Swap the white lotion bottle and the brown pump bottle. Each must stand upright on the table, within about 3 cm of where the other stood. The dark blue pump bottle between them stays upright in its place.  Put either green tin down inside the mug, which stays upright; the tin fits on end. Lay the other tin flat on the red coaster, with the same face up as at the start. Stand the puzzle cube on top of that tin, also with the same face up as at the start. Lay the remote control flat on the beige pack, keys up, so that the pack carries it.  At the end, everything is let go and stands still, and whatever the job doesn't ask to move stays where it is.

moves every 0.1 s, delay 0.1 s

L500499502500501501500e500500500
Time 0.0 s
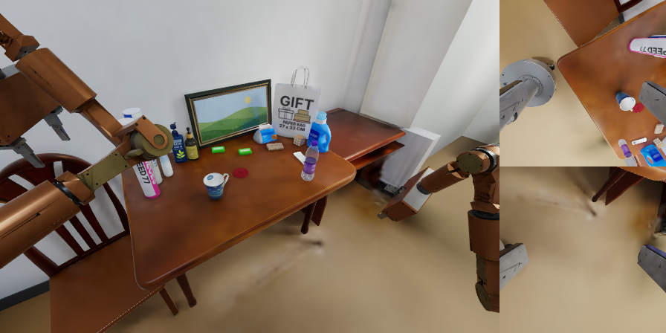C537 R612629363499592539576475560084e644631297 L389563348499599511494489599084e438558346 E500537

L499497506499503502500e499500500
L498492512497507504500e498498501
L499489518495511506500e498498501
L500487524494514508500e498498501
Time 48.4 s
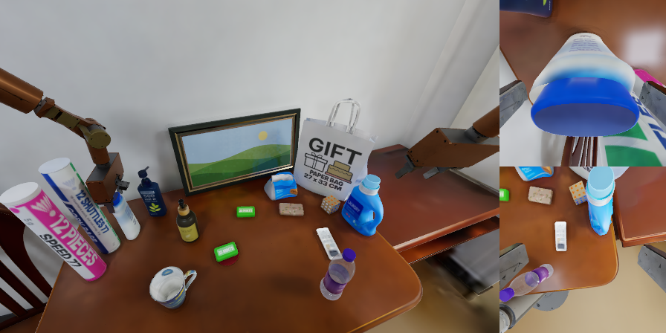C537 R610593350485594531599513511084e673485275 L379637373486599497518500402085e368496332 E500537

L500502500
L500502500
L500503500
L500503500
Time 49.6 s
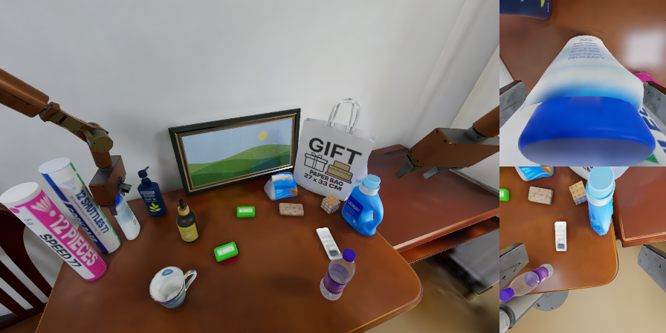C537 R610593350485594531599513511084e673485275 L380640373487599498518500402085e369497333 E500537

hold
hold
hold
L500500500500500500477
L501500500500500500477
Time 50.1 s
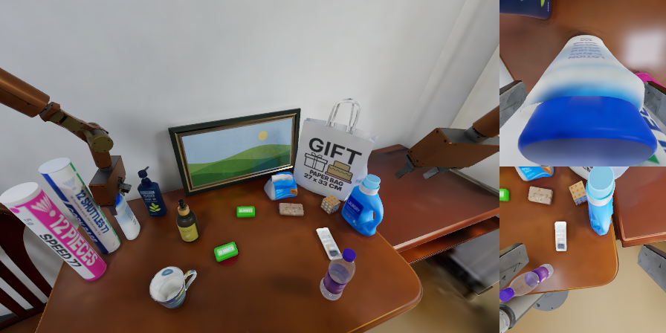C537 R610593350485594531599513511084e673485275 L380640373487599497518500402079e370497333 E500537

L500500500500500500488
L500500500500500500490
L500500500500500500490
L500500500500500500490
L500477500
L499455500
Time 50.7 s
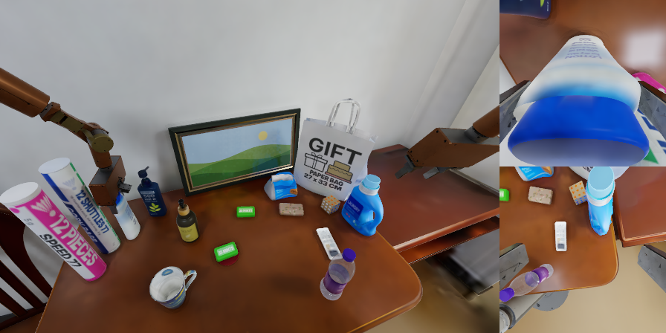C537 R610593350485594531599513511084e673485275 L380638373487599496518499402072e369495331 E500537

L501455502
L501465501
L500482500
L500494501
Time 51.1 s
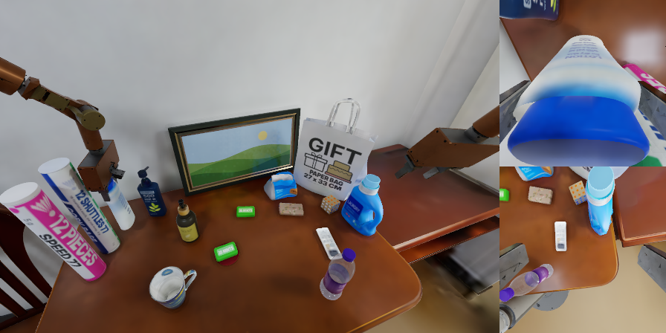C537 R610593350485594531599513511084e673485275 L380624374487599498518500402072e366488326 E500537

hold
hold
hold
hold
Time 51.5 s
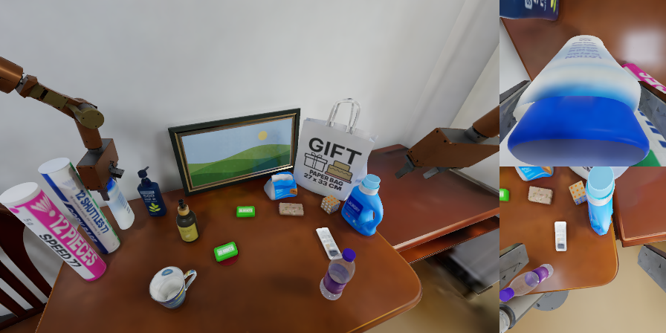C537 R610593350485594531599513511084e673485275 L380623373487599497518500402072e368487325 E500537

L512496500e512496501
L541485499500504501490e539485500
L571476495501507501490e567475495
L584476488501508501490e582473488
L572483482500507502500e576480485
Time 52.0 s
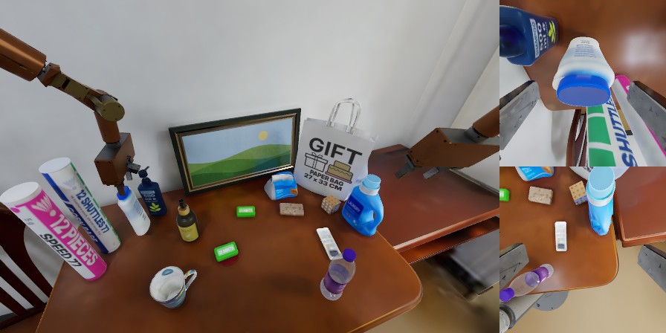C537 R610593350485594531599513511084e673485275 L400617371486599499513500401065e383481323 E500537

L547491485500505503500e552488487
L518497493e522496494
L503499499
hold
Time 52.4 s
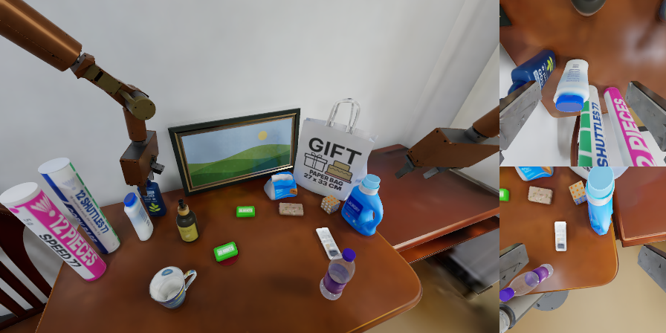C537 R610593350485594531599513511084e673485275 L417613367484599500506501400063e403476319 E500537

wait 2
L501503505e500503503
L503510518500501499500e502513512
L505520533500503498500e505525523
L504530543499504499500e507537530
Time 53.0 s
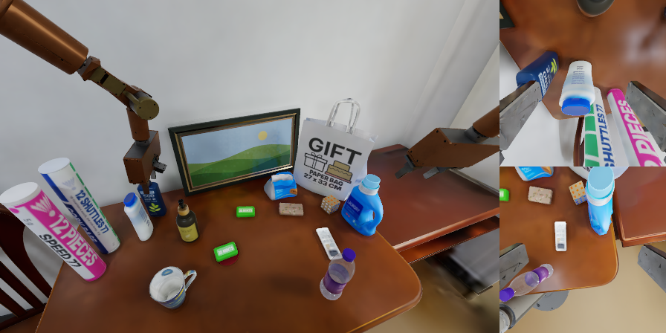C537 R610593350485594531599513511084e673485275 L418616372485599500505501400063e403480323 E500537

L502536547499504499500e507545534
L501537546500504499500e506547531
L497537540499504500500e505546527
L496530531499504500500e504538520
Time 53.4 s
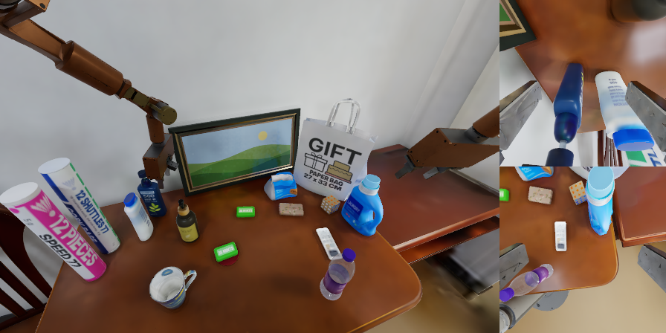C537 R610593350485594531599513511084e673485275 L419631394486599501497500400063e406498336 E500537

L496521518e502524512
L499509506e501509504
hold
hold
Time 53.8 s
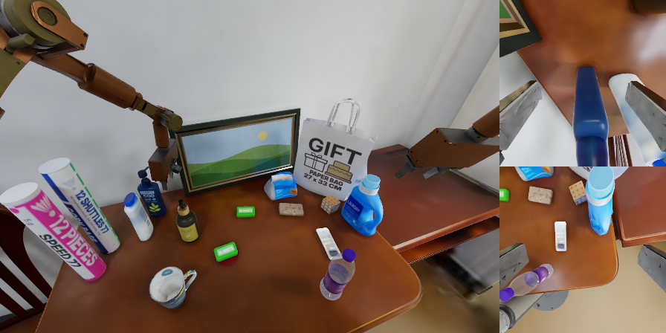C537 R610593350485594531599513511084e673485275 L418637398486599500496499400063e407506340 E500537

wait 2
L499497497500497500500e501495498
L496490488500489500500e504487493
L492480478499478500500e508477487
L491471470498470501500e511470481
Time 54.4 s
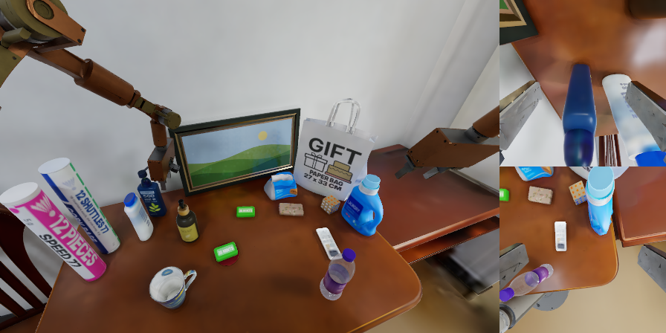C537 R610593350485594531599513511084e673485275 L416633393487599497513498401063e409501337 E500537

L490465465499463501500e513465476
L491464464500461501500e514464473
L492463464500461501500e513466471
L494467469500464501500e511470473
